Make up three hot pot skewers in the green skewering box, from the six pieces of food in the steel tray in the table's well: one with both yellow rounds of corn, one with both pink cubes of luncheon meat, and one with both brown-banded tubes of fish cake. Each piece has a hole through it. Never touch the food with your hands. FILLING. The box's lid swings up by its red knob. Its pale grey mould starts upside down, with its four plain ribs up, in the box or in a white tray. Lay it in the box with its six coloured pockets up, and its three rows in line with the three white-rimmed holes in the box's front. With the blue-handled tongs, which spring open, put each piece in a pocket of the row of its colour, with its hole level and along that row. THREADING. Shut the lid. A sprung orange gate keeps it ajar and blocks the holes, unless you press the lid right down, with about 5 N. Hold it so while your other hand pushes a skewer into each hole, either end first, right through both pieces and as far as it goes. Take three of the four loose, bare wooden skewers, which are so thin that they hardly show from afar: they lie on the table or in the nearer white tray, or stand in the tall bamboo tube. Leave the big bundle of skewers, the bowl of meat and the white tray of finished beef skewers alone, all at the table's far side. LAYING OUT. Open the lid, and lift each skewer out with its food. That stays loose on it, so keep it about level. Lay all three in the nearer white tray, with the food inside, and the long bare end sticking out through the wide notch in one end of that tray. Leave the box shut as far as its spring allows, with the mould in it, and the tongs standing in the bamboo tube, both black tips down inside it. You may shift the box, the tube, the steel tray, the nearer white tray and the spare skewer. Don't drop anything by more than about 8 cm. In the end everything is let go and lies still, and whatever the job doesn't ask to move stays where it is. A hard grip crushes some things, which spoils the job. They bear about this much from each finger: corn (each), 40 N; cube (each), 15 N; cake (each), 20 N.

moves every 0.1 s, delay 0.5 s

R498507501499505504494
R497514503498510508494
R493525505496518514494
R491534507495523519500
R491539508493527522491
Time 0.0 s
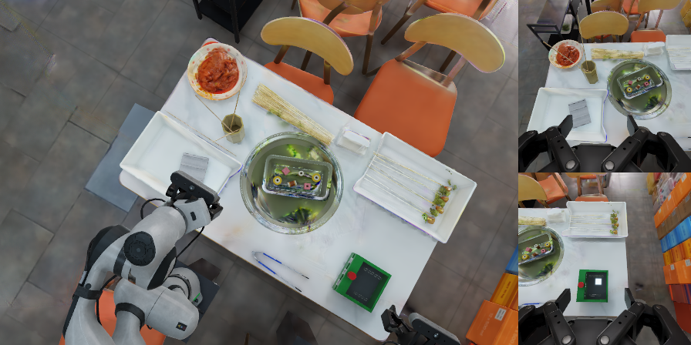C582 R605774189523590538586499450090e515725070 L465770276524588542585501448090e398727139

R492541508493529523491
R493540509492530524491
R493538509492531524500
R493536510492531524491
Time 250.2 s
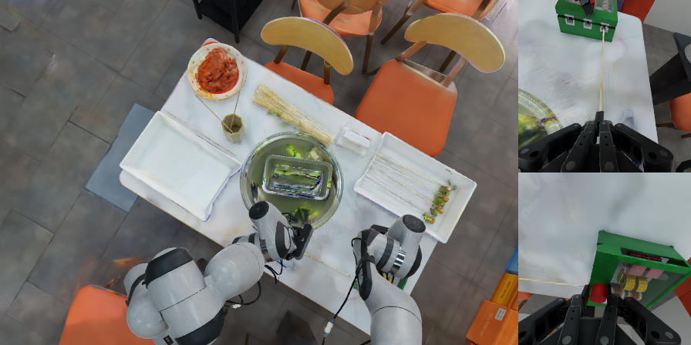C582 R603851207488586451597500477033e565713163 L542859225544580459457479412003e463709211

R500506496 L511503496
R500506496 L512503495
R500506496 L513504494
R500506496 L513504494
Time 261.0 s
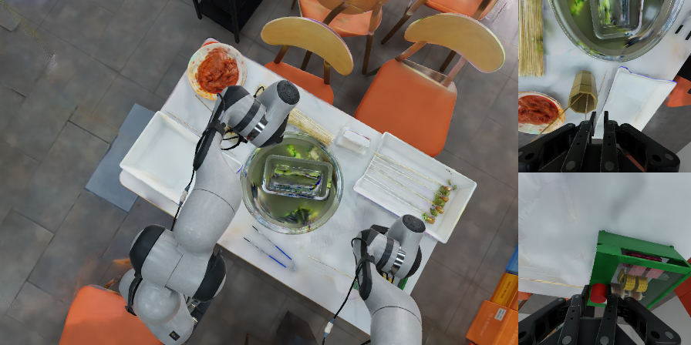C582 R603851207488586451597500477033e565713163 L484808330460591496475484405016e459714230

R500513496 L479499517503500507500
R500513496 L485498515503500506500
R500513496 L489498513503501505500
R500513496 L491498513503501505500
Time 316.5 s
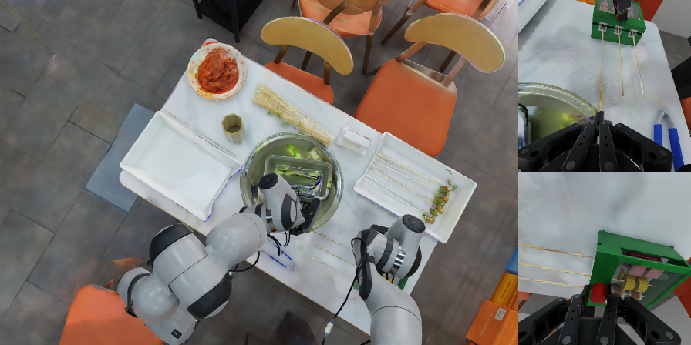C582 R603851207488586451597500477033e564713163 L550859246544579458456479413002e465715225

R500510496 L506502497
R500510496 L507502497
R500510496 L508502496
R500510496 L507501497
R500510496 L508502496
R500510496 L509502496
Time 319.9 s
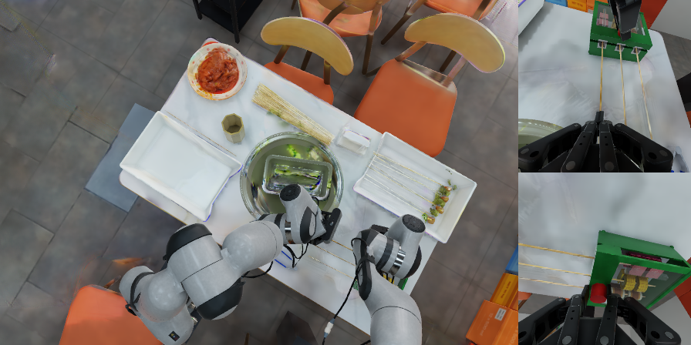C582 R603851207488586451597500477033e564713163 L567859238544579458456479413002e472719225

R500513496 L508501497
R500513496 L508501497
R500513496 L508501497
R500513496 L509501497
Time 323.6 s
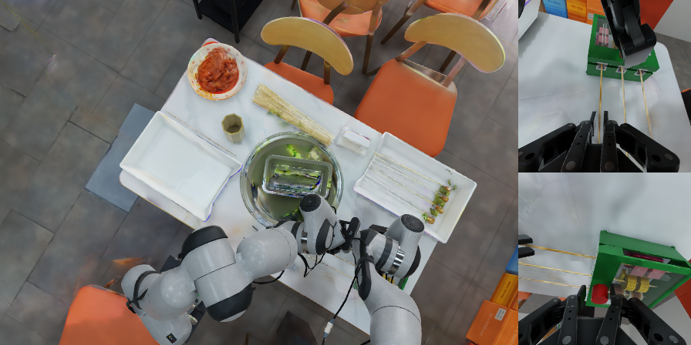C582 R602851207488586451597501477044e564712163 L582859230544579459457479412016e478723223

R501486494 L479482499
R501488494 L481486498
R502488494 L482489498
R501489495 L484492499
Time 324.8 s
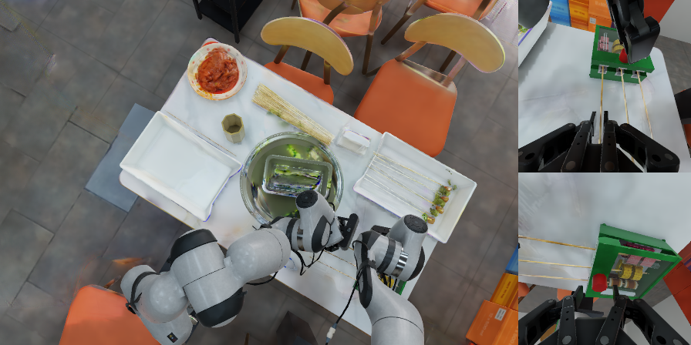C582 R603843206490586451598500480054e563710158 L579851233545579459457480412016e473718221

R501502502 L502502500
R501502502 L502503500
R501502502 L502503500
R501502502 L503502500
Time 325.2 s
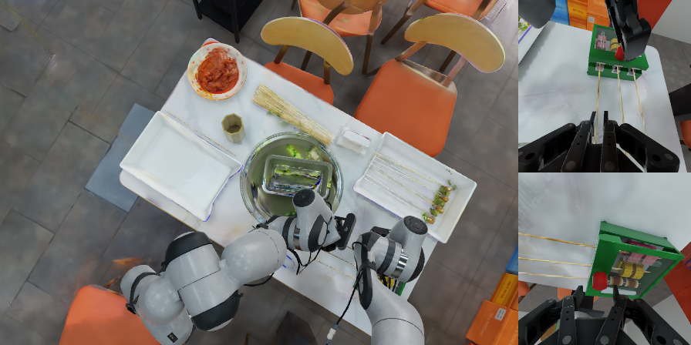C582 R603843205489586450598500480054e563709157 L576848233544580459457479412016e471716220

R501501501 L503502500
L503502500
L503502500
L503502500
L503502500
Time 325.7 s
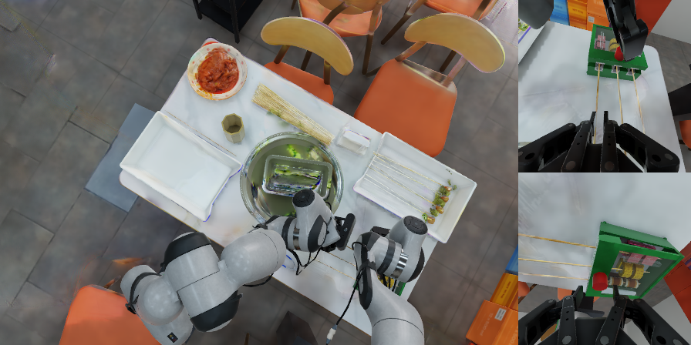C582 R603843205490586451598500479054e563709157 L575848233544580459457479412016e471715220

L503502500
L503501501
L503501501
L503500501
L502500501
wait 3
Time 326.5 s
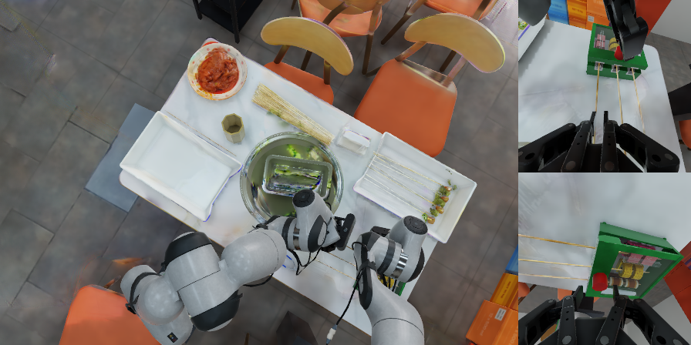C582 R603843206490586451598500479054e563709158 L575849233544580458457478413016e471716220

hold
R501499501503495501500
R501498501505490503500
R500497501508484505500
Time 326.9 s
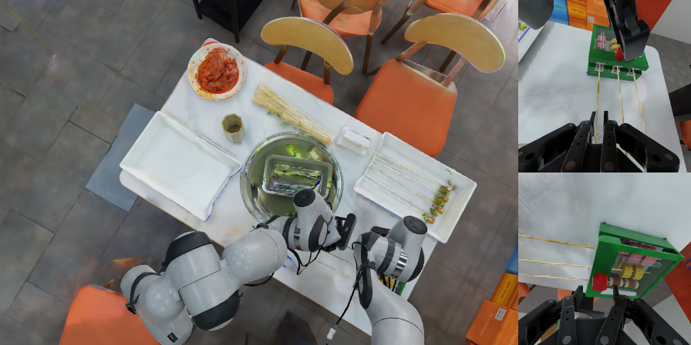C582 R603844205490586451598500479054e563709158 L576849233544579458457478413016e471716220

R497495498510479506500
R495494496511476507500
R494493494512475507500
R493493492513474507500
R494494492513474507500
R494495491513474508500
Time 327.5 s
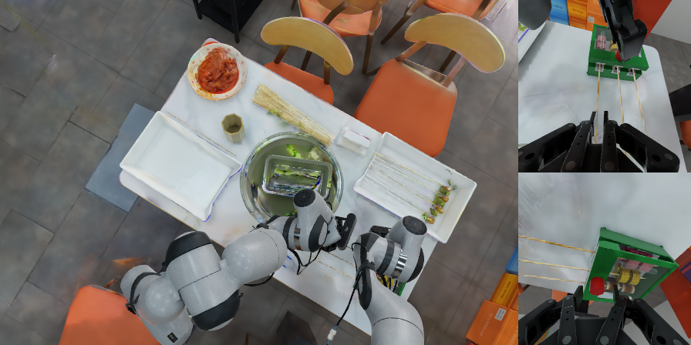C582 R605845207493588453599501487054e563709157 L576849233544579458457478413016e471716220

R495495491513474508500
R495495492512474507500
R495495492512475507500
R495495493512475507500
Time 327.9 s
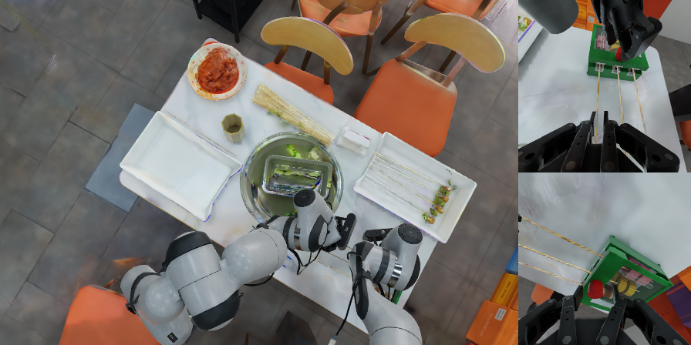C582 R605845208498592462599506511054e562707152 L576849233544579458457478413016e471716220

R494496493512475507500
R494496493513475507500
R493496494513475507500
R492495494513476508500
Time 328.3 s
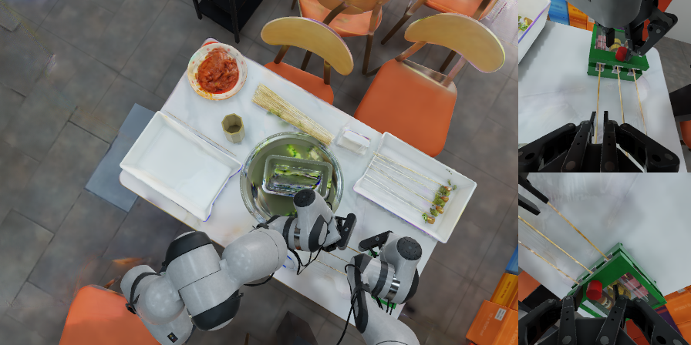C582 R605846208500596472593510536054e561704146 L576849233544579459457479412016e471716220

R492495494513476508500
R493495494512478508500
R494495494511480507500
R494494494510484506500
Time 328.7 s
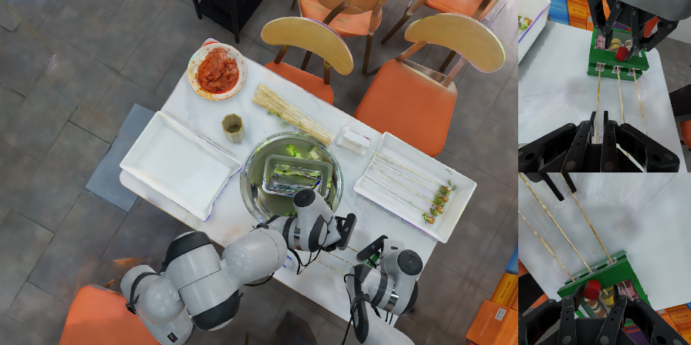C582 R606847208501599484578509562054e560702141 L576849233544580459457479412016e471716220

R494494495509486505500
R494496495508489504500
R494497496507491504500
R494499496506492504500
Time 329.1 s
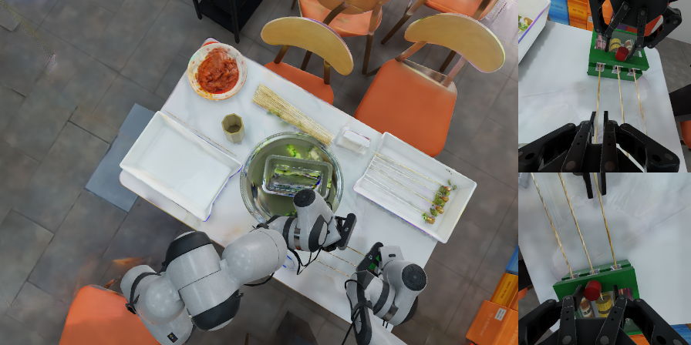C582 R605848208498600493563507577054e560702138 L576849233544580459457479412016e471716220

R494500496506493504500
R495499496505495503500
R496498496504497502500
R496497496503498502472
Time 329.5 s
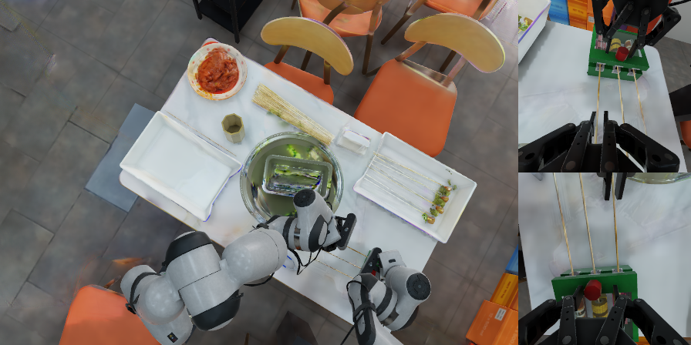C582 R605848208495600499551503586054e560701137 L576849233544580459457479412016e471716220

R496496497503499502472
R496496497503499502473
R496496498503499502490
R499495501503499501500
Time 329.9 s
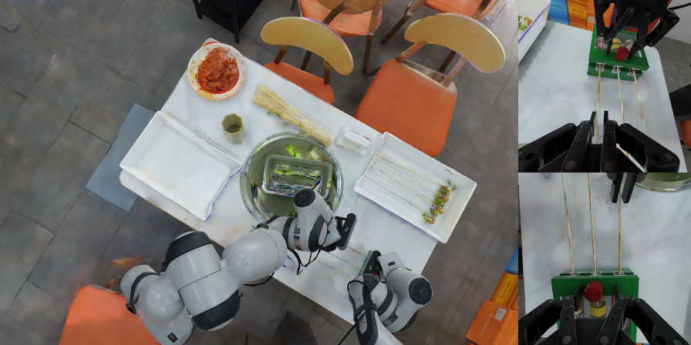C582 R605849208494600502547502588054e560701137 L576849233544580459457479412016e471716220

R499495501
R499495501
R499496501
R499496501
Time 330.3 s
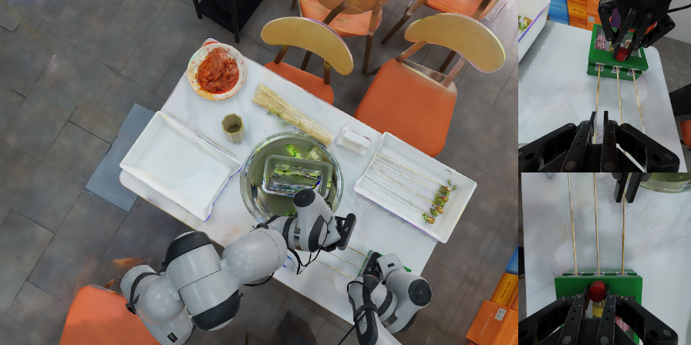C582 R604850207493600502546502589027e560701137 L576849233544580459457479412016e471716220

R498497501
R498497501
R500489500501500502500
R501481499502500503500
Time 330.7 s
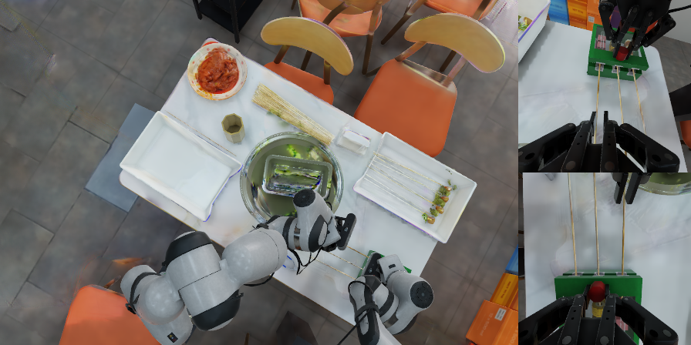C582 R604849207492600503546501589027e560701136 L576849233544580459457479412016e471716220

R504472497503500506500
R507464496503500507500
R512461493503500509500
R516462491503500509500
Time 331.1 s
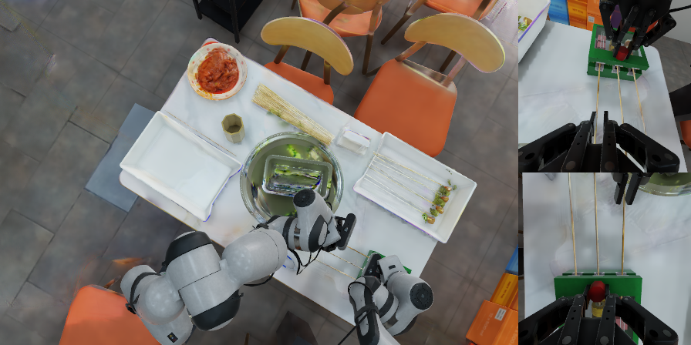C582 R604849207492600504546500589028e560701135 L576849233544580459457479412016e471716220

R520465489503501510500
R522469488502501510500
R525473487502501510500
R527477486501501509500
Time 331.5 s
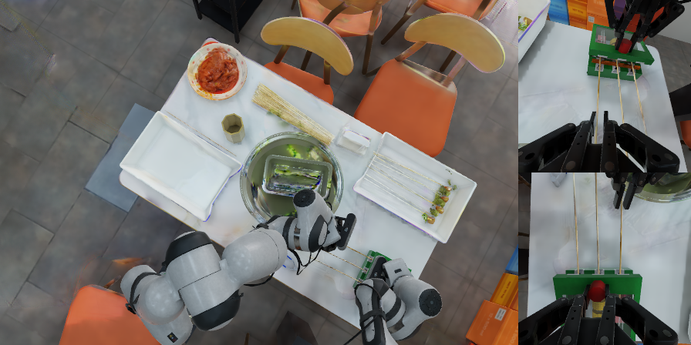C582 R606843206488599507545499589028e559700130 L576849233544580459457479412016e471716220

R530480484501501509500
R532482483501501509500
R534486482500501509500
R534490483499500508500
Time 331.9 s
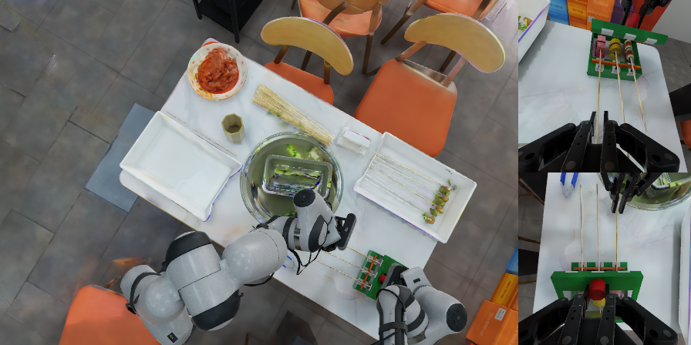C582 R611834204480597513545497589027e558699124 L576849233544580459457479412016e471716220

R530494487498500506500
R527497490497500506500
R525499492497500505500
R524500492497500504500
